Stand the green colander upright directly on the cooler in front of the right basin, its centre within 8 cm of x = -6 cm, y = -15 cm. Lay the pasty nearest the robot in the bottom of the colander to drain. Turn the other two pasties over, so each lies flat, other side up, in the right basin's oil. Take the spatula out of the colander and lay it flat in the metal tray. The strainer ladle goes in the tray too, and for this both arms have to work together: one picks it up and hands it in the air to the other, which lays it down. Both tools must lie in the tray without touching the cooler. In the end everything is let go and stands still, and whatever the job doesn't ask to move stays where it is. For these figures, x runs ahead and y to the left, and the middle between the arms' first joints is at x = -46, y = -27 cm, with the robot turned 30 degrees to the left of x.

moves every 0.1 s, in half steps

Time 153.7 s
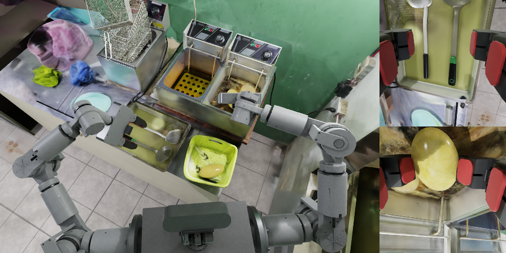C562 R550746422505584555400503503046e599648319 L423760377519596523456529415106e355677307

R501472514502466474490
R501472516502454462490
R503476516503440448490
R503482514504432442490
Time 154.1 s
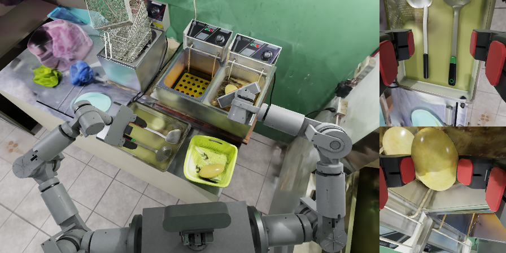C562 R550741425509581559412533467046e595648318 L423760377519596523456529415106e355677307

R501486512502432438490
R501486514500432434490
R501490514500434430490
R501492514500436430490
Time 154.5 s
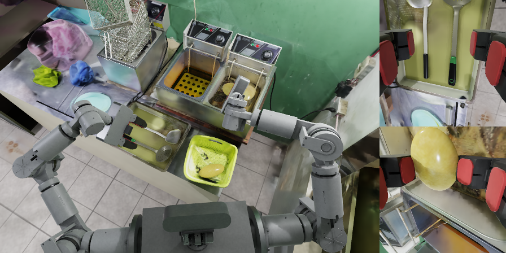C562 R551739428516574565463566434046e590648318 L423760377519596523456529415106e355677307

R501494512499440428490
R501496510499442424490
R499500508499446422490
R499500510497448420490
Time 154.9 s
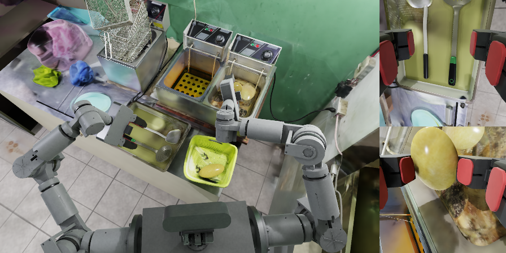C562 R552737430526563573532566432046e581649317 L423760377519596523456529415106e355677307

R499504508495452418490e451538513
R499508508495456416490e451550519
R500510506495466424490
R498510506494472430490
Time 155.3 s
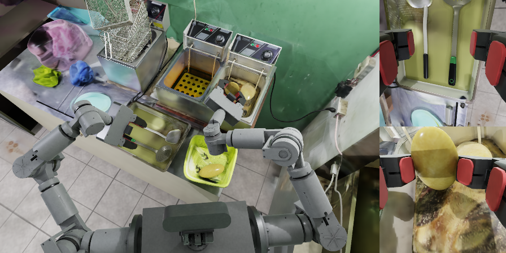C562 R553738432537547580580529447046e571658319 L423760377519596523456529415106e355677307

R498510504494480443490e472566526
R498510502493484453490
R502512502496490472490
R502518502499496484490e501548520
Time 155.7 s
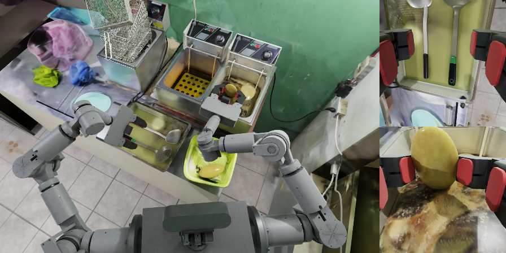C562 R552741432541539582589502455046e567669323 L423760377519596523456529415106e355677307

R493518488494498496490e509534517
R488516475490500503490
R486518469481500511540
R484522467473500514540
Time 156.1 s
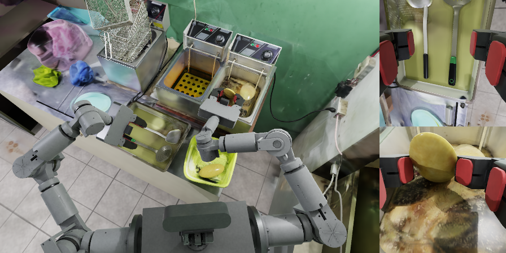C562 R550745427539548578589500455063e569671325 L423760377519596523456529415106e355677307

R490520475475500512540e525498510
R491516483481500511526e521508511
R495506492492500505540
R500500498498500500510
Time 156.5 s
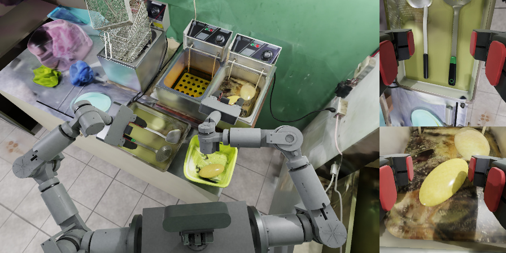C562 R549747425536559572589500455105e573670327 L423760377519596523456529415106e355677307

R500498500500500500509
hold
R500484500e502510504
R500468500e502506502
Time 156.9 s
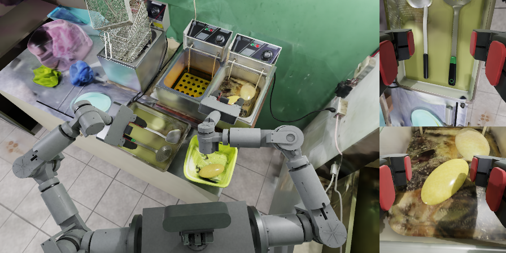C562 R548745424536559572590500456106e574670327 L423760377519596523456529415106e355677307

R509448509498500500500
R515434515496496502500
R536446538494490504500
R552470557490486505500
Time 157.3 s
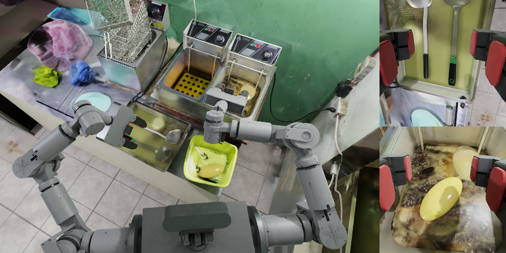C562 R553734430531562572592499460106e581665327 L423760377519596523456529415106e355677307

R555482556488488505500
R547484549490490505500
R534490536494492504500
R522494525496494504500
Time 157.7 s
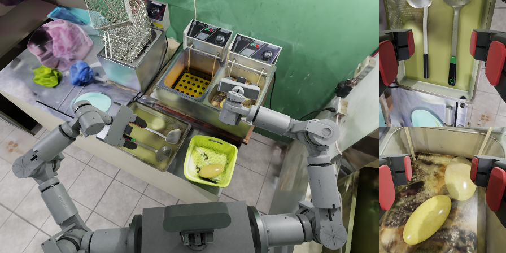C562 R563733439525568569594499466106e593663328 L423760377519596523456529415106e355677307

R511496513
R502498504
hold
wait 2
R504504498494488494500
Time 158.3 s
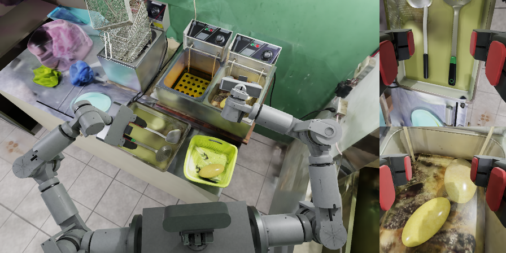C562 R563732440523569568595498469106e595663328 L423760377519596523456529415106e355677307

R510508499487478487500
R516514497479464481500
R520518495476454474500
R522520495474448474500
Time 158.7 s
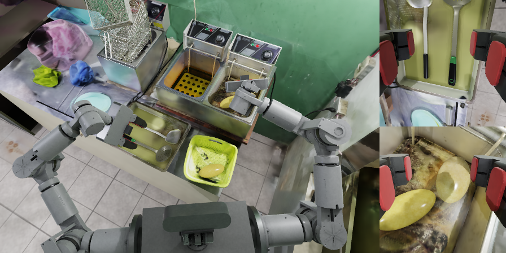C562 R567736439516576562598480499106e600662328 L423760377519596523456529415106e355677307

R522520495474444474500
R518526497481456483500
R510534497489470489500
R504534498494486494500
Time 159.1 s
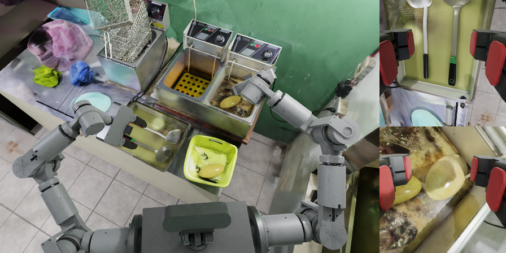C562 R570740439509582557591470528106e605663328 L423760377519596523456529415106e355677307

R500532500
R493518484
R486506469e517482489
R480500461e515476487
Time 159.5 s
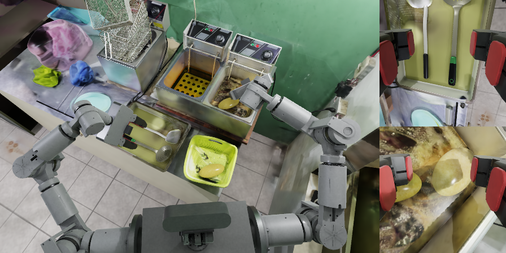C562 R568744435509582557591470529106e607662327 L423760377519596523456529415106e355677307

R481500455
R482500461
R486500469
R493486484
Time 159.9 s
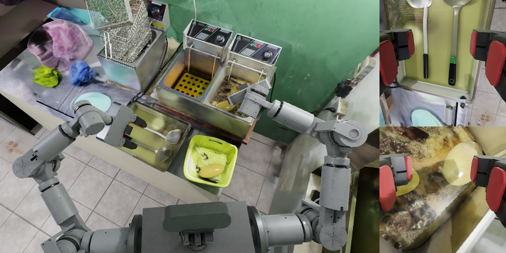C562 R564743428509582557591470530106e609660326 L423760377519596523456529415106e355677307

R500470498
R506478526501506508500
R513488551505514516500
R516512563507518520500
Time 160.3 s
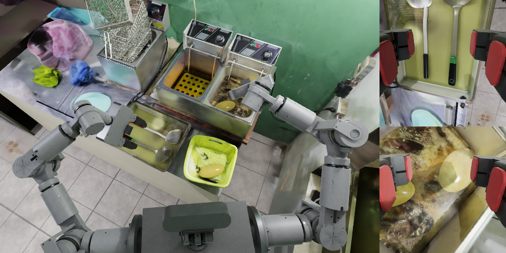C562 R565740434506581558594476524106e609660326 L423760377519596523456529415106e355677307

R516532567507520522500
R511542547503514516500
R506544524501508508500
R501538510
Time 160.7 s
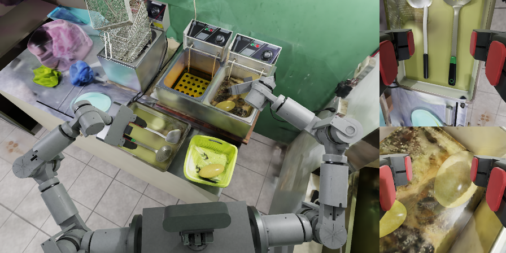C562 R568748442504581559598485514106e611666328 L423760377519596523456529415106e355677307

R502530502
R484514501
R466504502
R454502501
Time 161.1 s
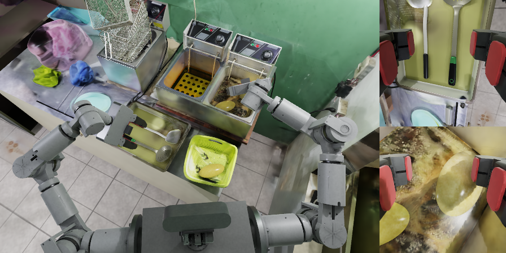C562 R565750443504580560598485513106e608667329 L423760377519596523456529415106e355677307

R450500501
R456500501
R462502500
R482482499
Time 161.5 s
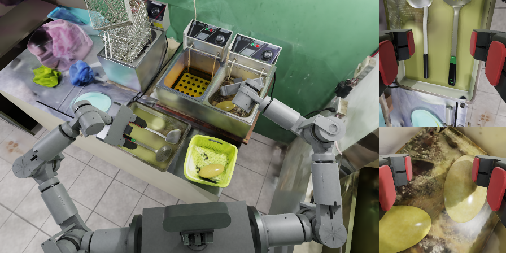C562 R556750444504580560598485514106e600667330 L423760377519596523456529415106e355677307

R498462500
R520452495499524508500
R537446490501544514500e465466484
R535468488505548516500e473474486
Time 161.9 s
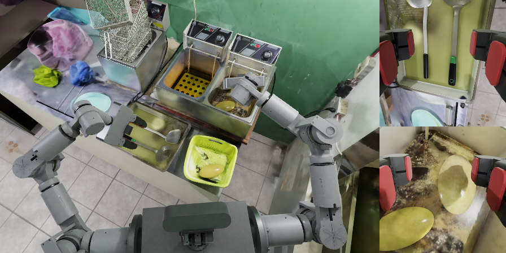C562 R561740442510580559600493493106e595664328 L423760377519596523456529415106e355677307

R533490490507548516500
R526500494505536510500
R518506495504524506500
R508504497502510504500
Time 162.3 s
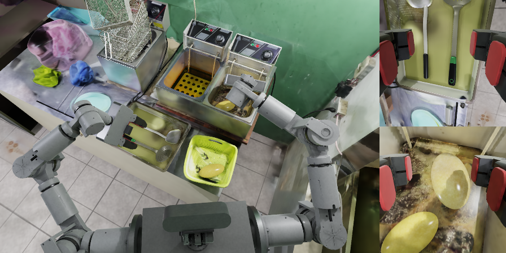C562 R565740441517579559596501471106e593662328 L423760377519596523456529415106e355677307

hold
hold
hold
hold
R498502500510500503500
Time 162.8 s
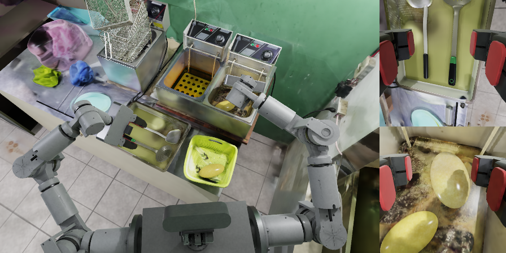C562 R565741440517578560595501470106e595662327 L423760377519596523456529415106e355677307

R498504498522500507500
R500514498527500510500
R502522498529502512500
R500526500518500507500
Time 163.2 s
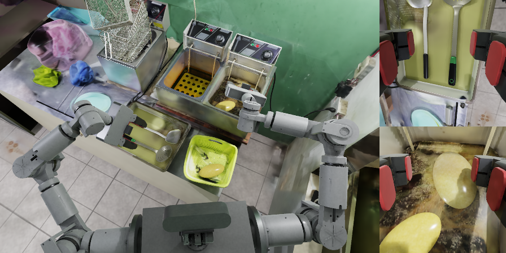C562 R565745439513568572595513471106e609662327 L423760377519596523456529415106e355677307

R502526502
R488514505
R471504508
R463502512
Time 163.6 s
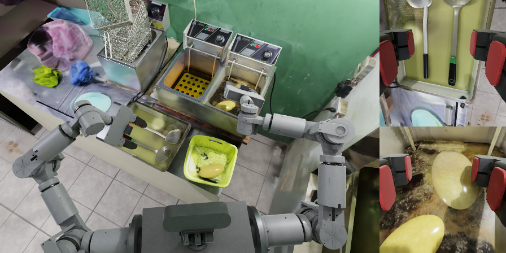C562 R562747441513567573595514471106e608664328 L423760377519596523456529415106e355677307

R457500513
R461500510
R467502508
R486484503
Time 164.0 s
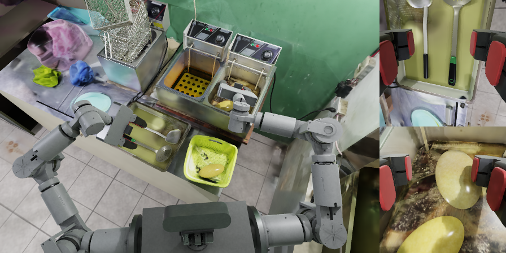C562 R555746443513567573595513471106e601665329 L423760377519596523456529415106e355677307

R500464498
R523470487484494493500
R537478482469488486500
R533492482471490488500
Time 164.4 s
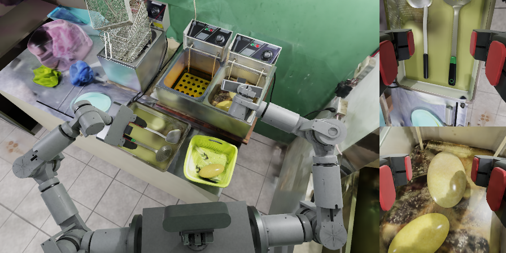C562 R561741441514575564597504475106e599662328 L423760377519596523456529415106e355677307

R521504483478492493500
R507506490488494495500
R502502496
hold
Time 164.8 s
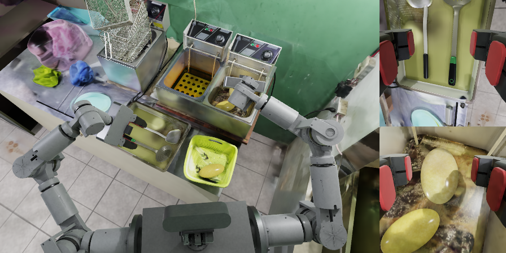C562 R562740440514579560598500478106e596662327 L423760377519596523456529415106e355677307

hold
hold
R498516498498500502500
R496528498496498502500
R494540498
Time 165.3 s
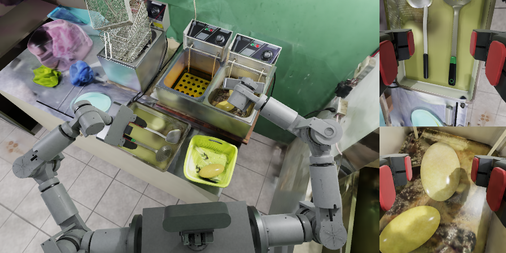C562 R561744439513580558598499479106e596663328 L423760377519596523456529415106e355677307

R494548498496498500500
R498540498
R500528500
R500520500
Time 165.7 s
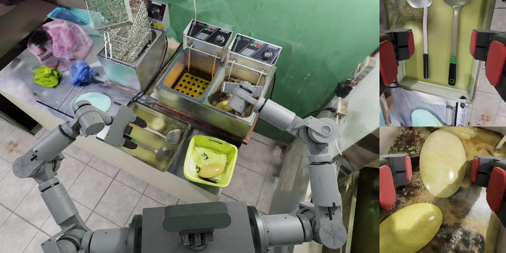C562 R560752439512581557598499480106e596666329 L423760377519596523456529415106e355677307

R500518500
R500512500
R500508500
R500504502500500500460
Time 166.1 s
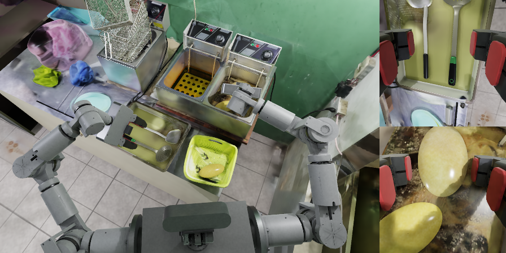C562 R561754439513581557598499480093e597667330 L423760377519596523456529415106e355677307

R500504502500500502460
R500504500500500502460
R502502500500500500460
R500502500500500500460
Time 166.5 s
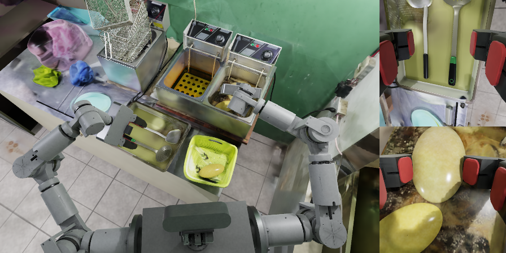C562 R560755439512581557598500480057e598667330 L423760377519596523456529415106e355677307

R500504500500500500460
R500502500500500500460
hold
R500494500
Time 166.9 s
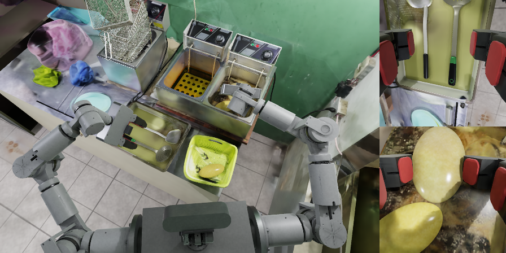C562 R560756439512582557598500480057e597667330 L423760377519596523456529415106e355677307

R500488500
R500492500
hold
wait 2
R500484502
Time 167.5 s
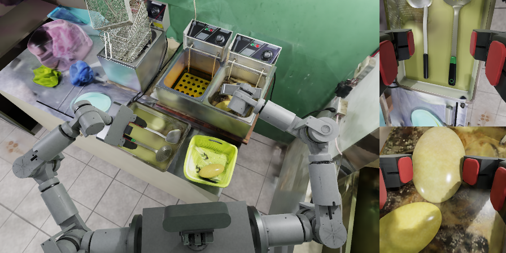C562 R561755439512582556598500480057e597667330 L423760377519596523456529415106e355677307

R502466504
R502462504
R502464502
R500480500
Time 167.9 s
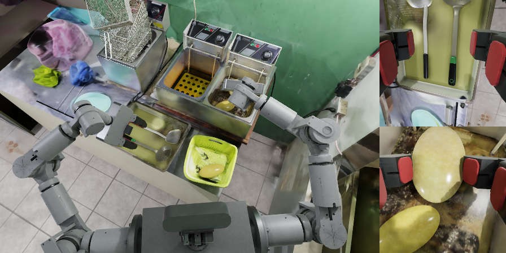C562 R562748440512582556598500480057e596665329 L423760377519596523456529415106e355677307

R498494500
hold
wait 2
R504486504504510506490
R505474508505522512490
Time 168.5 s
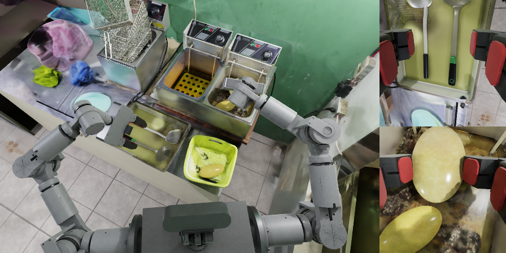C562 R562746440512581557597503475057e595664329 L423760377519596523456529415106e355677307

R505468510511538523490
R505466510514550531490
R505474508519564541490
R506480506523574548490
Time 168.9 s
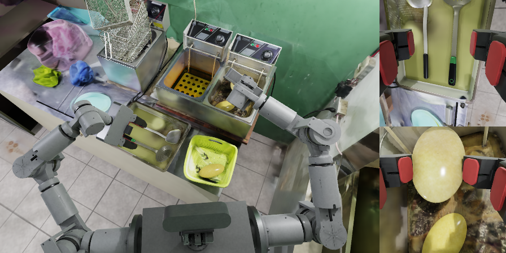C562 R562740442516578561574532440057e594663328 L423760377519596523456529415106e355677307

R504484506525574552490
R506484506529574552490
R506488506531572554490
R506488506533572554490
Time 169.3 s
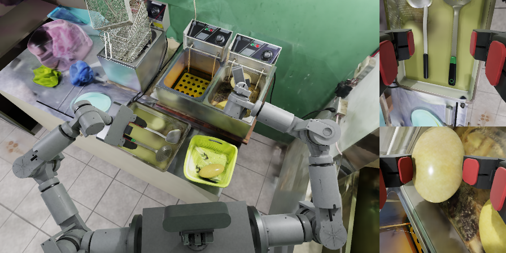C562 R562736443521571567515566426057e594663328 L423760377519596523456529415106e355677307

R505492508534570556490e490502501
R507496508538568557490e486506503
R503498508540564557490
R503498510542562557490
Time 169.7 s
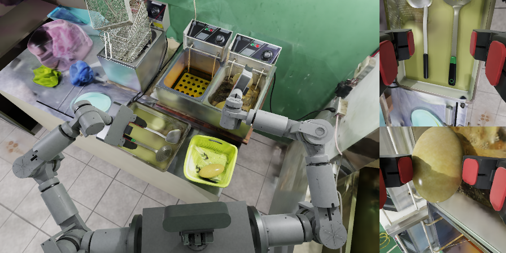C562 R563736445528561574451575456057e592666329 L423760377519596523456529415106e355677307

R505500512544560559490
R507504514546558561490
R509508517550552561490
R509510519554550560490
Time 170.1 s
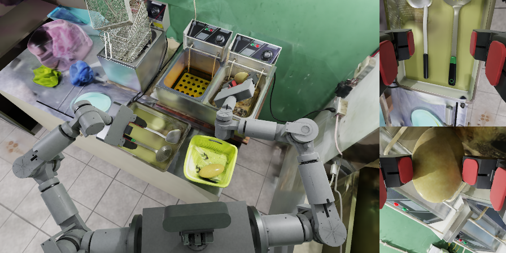C562 R565736449535547581413549509057e588675332 L423760377519596523456529415106e355677307

R509512519551542553490
R505510516547534549490
R505508512537526540490
R503506510532520534490
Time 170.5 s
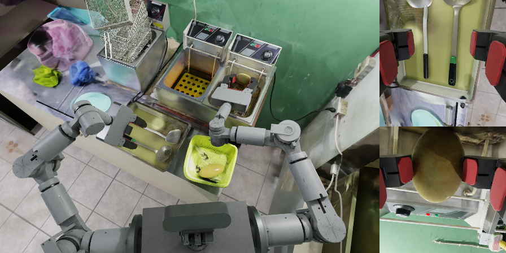C562 R566739452541534585409510540057e583687334 L423760377519596523456529415106e355677307

R502512506521512521490
R502518504511506511490
R496518494502502506490
R491514483496500504490e496486498
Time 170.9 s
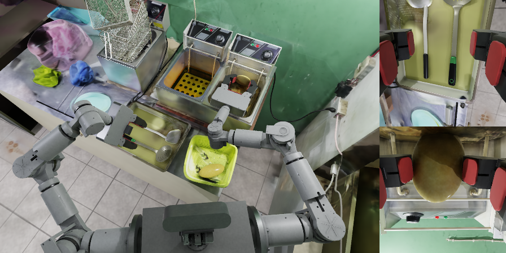C562 R567742452542532585410500544057e581692334 L423760377519596523456529415106e355677307

R487516477492500503540e496480498
R486520473490500505540
R487518479490500505540
R493516484492500505516
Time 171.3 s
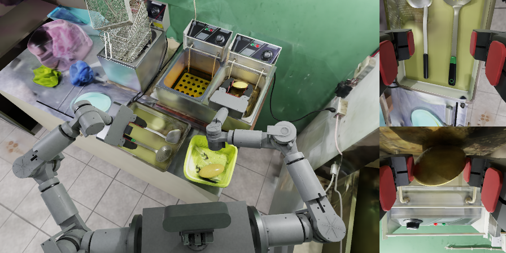C562 R563746447540539583410500544096e581689334 L423760377519596523456529415106e355677307

R497508492496500504526
R498500498498500500507
hold
R500498500
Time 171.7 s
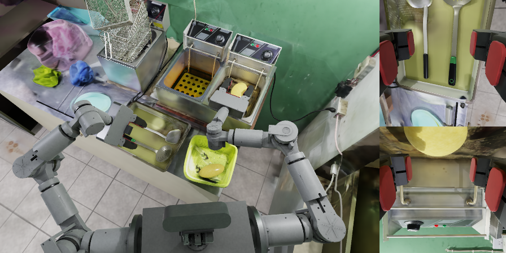C562 R563746446540541582410500544106e581688334 L423760377519596523456529415106e355677307

R500482500
R500464500
R498436496498498502500
R497418490e512456495
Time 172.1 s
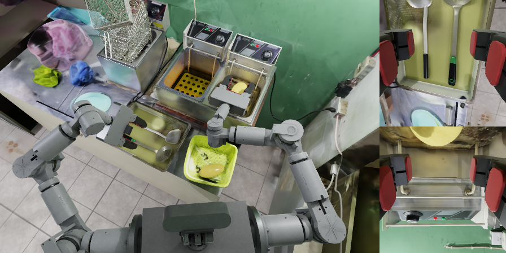C562 R563737445539542582410500543106e583682333 L423760377519596523456529415106e355677307

R490418463484492505500e529438490
R480428437472486506500
R475436418467482510500
R472448408463480512500
